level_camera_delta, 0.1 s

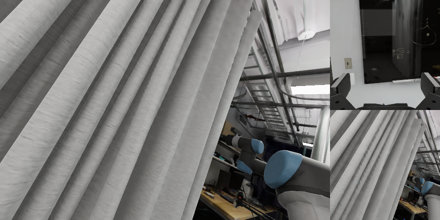R 342 -169 977, -53 1 85, 85 0 53, 85. Camera 486, -9 -20 98, 91 -41 0

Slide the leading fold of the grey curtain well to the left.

R482497479501496500500
